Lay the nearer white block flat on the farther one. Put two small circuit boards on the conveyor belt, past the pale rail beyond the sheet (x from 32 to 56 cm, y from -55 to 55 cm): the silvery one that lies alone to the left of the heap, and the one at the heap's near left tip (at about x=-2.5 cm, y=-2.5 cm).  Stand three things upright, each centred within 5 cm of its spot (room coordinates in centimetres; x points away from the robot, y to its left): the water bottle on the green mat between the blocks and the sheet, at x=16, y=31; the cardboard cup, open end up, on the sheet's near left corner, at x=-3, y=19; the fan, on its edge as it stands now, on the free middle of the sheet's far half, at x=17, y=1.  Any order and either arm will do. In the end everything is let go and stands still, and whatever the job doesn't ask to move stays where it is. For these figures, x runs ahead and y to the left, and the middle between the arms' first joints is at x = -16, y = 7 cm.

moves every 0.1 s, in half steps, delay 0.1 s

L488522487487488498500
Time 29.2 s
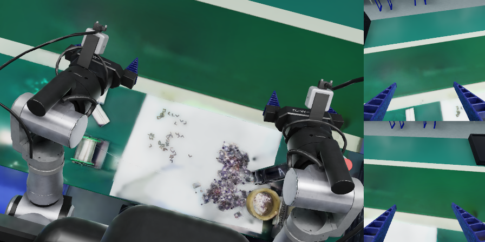C581 R566700301507559580599504488104e549693197 L460699329532560574591503459104e421693230

L475542472474476497500
L468556462463468496500e494498514
L467564458459464496500e484494522
L460568458460464497490
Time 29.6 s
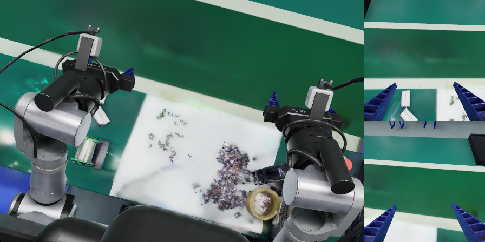C581 R566700301507559580599504488104e549693197 L454708322520574565597494477104e422693231

L463568455459464496490
L462570455457462494484e492494523
L462568457457462496489e455486532
L458568456458464498483
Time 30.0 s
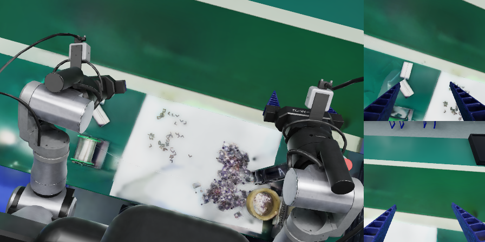C581 R566700301507559580599504488104e549693197 L446722313509590543599487507087e421692235

L462570455457464496488
L458576458456464499483e444472536
L466578462456464499488e478482530
L472582471458464498491
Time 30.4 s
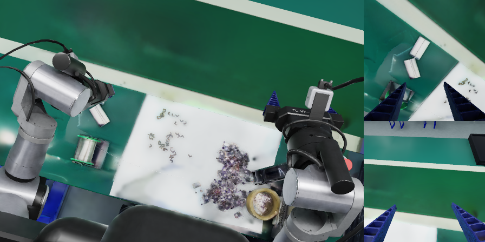C581 R566700301507559580599504488104e549693197 L439737305504599515592491537066e408687243

L480584477457462496500
L490578486474476497500
L494570493491492498500e488492508
L498540492e482492501
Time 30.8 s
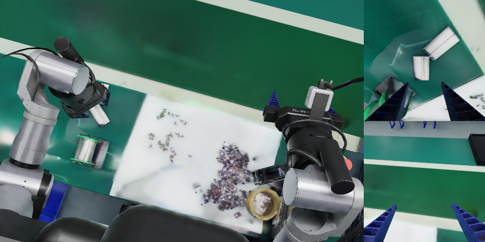C581 R566700301507559580599504488104e549693197 L436753302505600494583499556060e411686247

L489516493
hold
hold
hold
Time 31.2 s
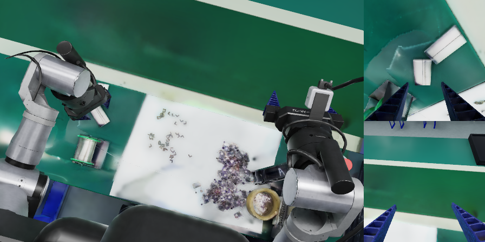C581 R566700301507559580599504488104e549693197 L435756301505600493583500556060e409685248

hold
L498506499
L498510499
L495512497500502500500
L497508497e483490505
L497510497e479488506
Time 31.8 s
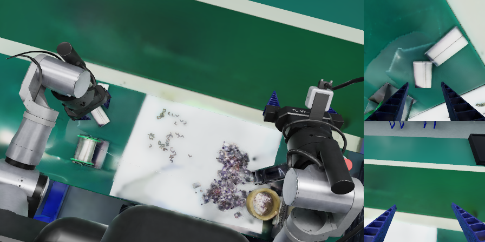C581 R566700301507559580599504488104e549693197 L435758301505600493583499555060e408685248

L493512498499502502500
L495512497
L498506501
L498506501
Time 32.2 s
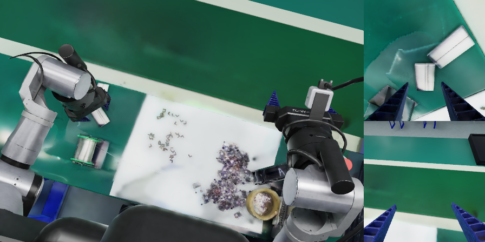C581 R566700301507559580599504488104e549693197 L434760300505600493584500555060e406684248

L498510501e485492506
L500512500e485490506
L498508501
L501506502
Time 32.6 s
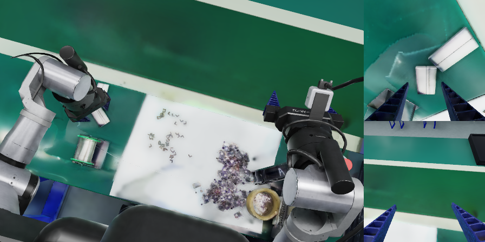C581 R566700301507559580599504488104e549693197 L434762300504600493584500554060e404683249

L501504502
L502504499
L502504501
L502506499e491494505
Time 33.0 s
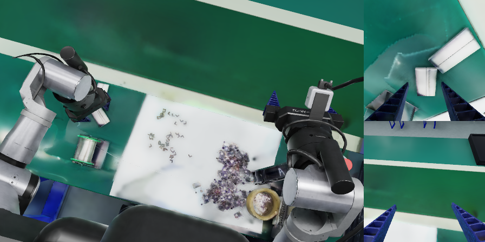C581 R566700301507559580599504488104e549693197 L433763300504600493584500555060e404683249

L500504500e489492505
L498504501
L501504502
L501504502
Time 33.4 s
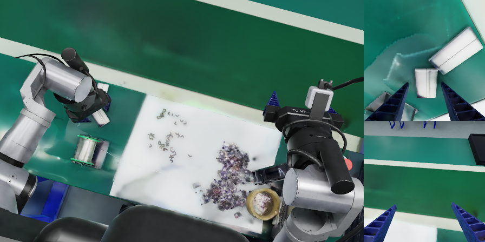C581 R566700301507559580599504488104e549693197 L434764300504600493584500554060e403682250

L500500500
hold
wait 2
L500500500500500500460
L500500500500500500460
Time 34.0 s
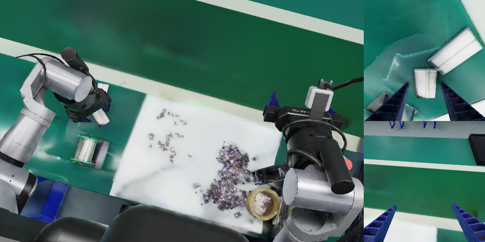C581 R566700301507559580599504488104e549693197 L434764300505600493584500554053e403682250

L500500500500500500460
L500500500500500500465
L500500500500500500465
L500500500500500500465
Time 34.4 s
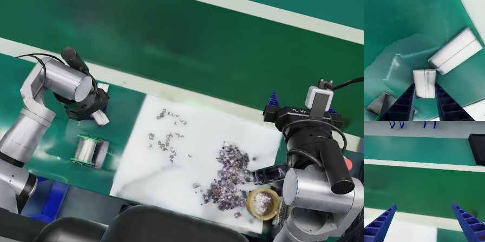C581 R566700301507559580599504488104e549693197 L434764300505600493584500554035e403682250

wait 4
L501478504500506500490
L502458506500514500490
L503456524502536499490
L505464538502554499490
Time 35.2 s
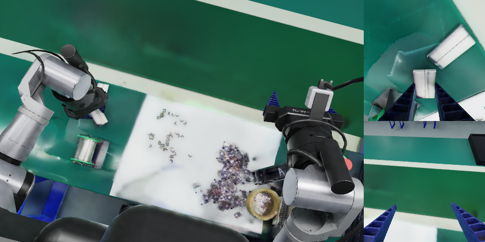C581 R566700301507559580599504488104e549693197 L434759301504600492588500547035e403680252

L504478547500558500490
L502490549500558500490e516464562
L503498551500558500490e522466558
L501502552501558502490
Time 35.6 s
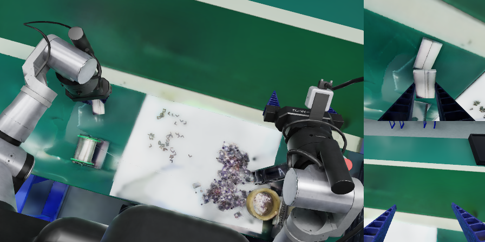C581 R566700301507559580599504488104e549693197 L435756310501600491600499506035e405675262

L503514545501544502490
L504526541500530500490
L501528523498514501490
L499524511
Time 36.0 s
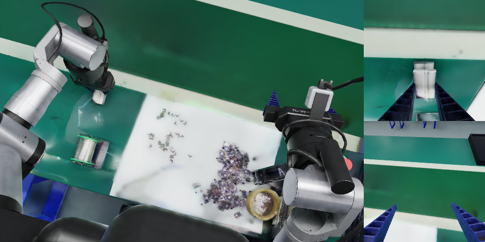C581 R566700301507559580599504488104e549693197 L435759318498600492597500477035e412671270

L499516504500500500516
L501504502500500500516
L501498502500502500514
hold
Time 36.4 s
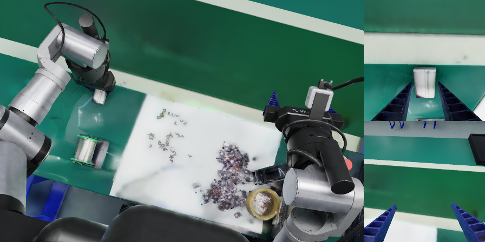C581 R566700301507559580599504488104e549693197 L435762319498600491597500477049e414671271

hold
hold
hold
hold
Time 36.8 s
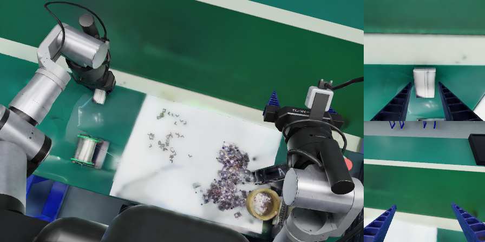C581 R566700301507559580599504488104e550692196 L435762319498600492597500476050e414671271

hold
R522500489502498499500 L500476500
R546500478504496499500 L500452500
R582502459506498498500e570482427 L489424512510500497500
R598502450508496498500e579472409 L476410518515500495500
R607510432507496494482 L454412535527502494500
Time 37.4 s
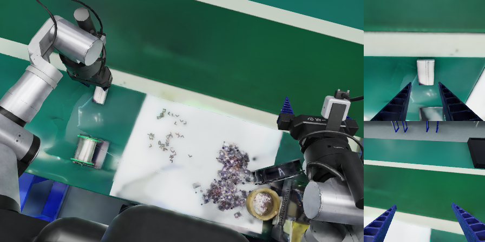C581 R576699296503555583600504493104e557690187 L434750320499600495597500476050e407669270

R600510424507496496482 L440422545535502492500
R584514404506498498475 L423436550537500491500
R570514393508498498485 L420444555536502489500
R543518385506498498485 L418450554534502490500
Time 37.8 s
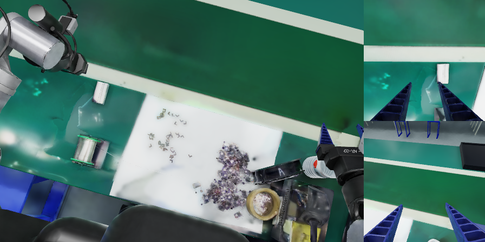C581 R592700281500550587600502499077e562684168 L421735330505598519597500475050e390664262

R526518384506498498492 L417452552535500492500
R505516405504498499495 L433462541527500494500
R502516424 L448470530521500494500
R497508461e482478468 L474484516511500497500
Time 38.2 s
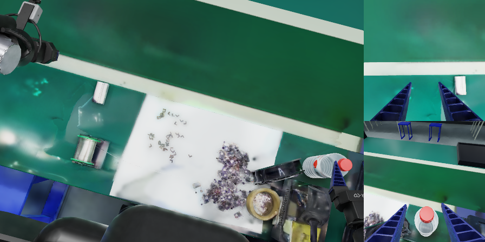C581 R596703260498546589600501501065e554677151 L407726340511591540596500473050e380660253

R500502487e499486484 L486496502
hold
hold
hold
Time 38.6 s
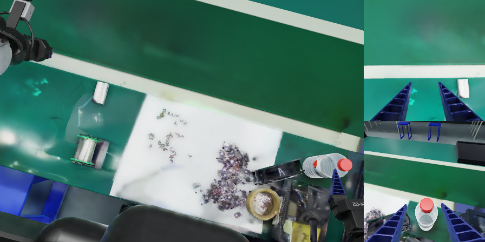C581 R596703257499546589600501501065e552675148 L404725341512590543596500473050e379659251

R504520513
R509542524
R509546529
R504540526e514506512
R501522516501502502460e513498502
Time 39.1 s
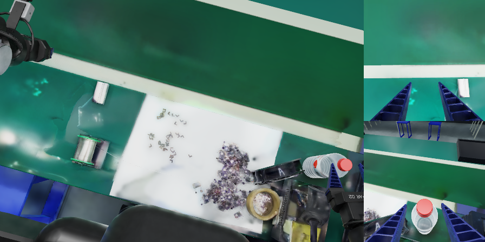C581 R597710261499546589600500501065e553677151 L404725341512590543596500473050e379659251

R499510502498500501460
R501502498498500501460
R502500499500500500468
R500500500500500500470
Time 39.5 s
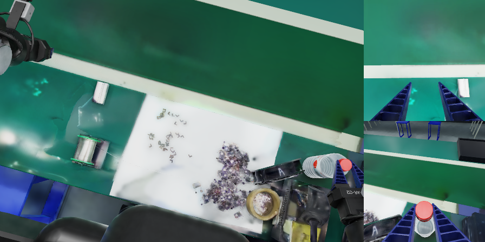C581 R597712263499546589600501500031e555677151 L404725341512590543596500473050e379659251

R500500500500500500470
R500500500500500500470
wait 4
R497478511
R495456525
R474456566501494498490
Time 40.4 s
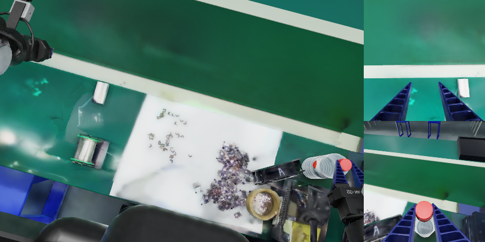C581 R597711263499548588600502500031e556677153 L404725341512590543596500473050e379659251

R456474599501488498490
R417486600504476501490
R399490582504470499490
R384498558500468500490
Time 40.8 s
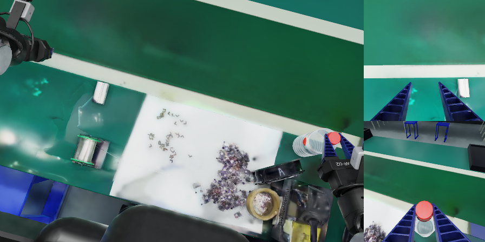C581 R586707280490547588599501510031e562681162 L404725341512590543596500473050e379659251

R374492546502466499490
R370494533502466499490
R371494528502468499490
R368492525502468501490
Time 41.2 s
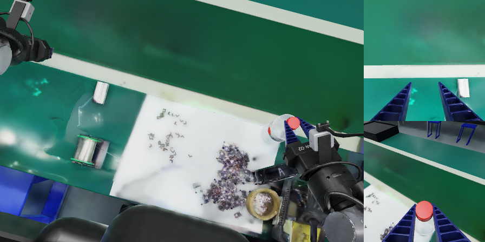C581 R561707288471548583594501533031e563684169 L404725341512590543596500473050e379659251

R366492526502468501490
R367492523502468501490
R366492519502468501490
R367492517502466501490
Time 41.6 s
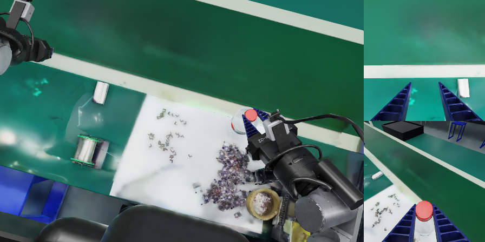C581 R535707292453547575585501553031e562687178 L404725341512590543596500473050e379659251

R367494517501466502490
R370496518500468500490
R367494517500468500490
R367494517502468501490
